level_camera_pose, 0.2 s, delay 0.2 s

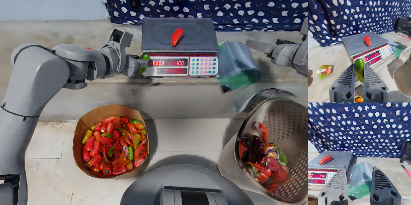R 388 432 461, -6 52 85, 100 2 6, 101. L -49 514 451, 38 67 64, 87 -3 -48, 33. Base. Camera 1117, 0 89 46, 100 0 0
R597608365494552585600502506101 L488628363538567564587497452033 B500500500

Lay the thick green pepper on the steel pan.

R597608365494552585600502506102 L493621376535566566589497455029
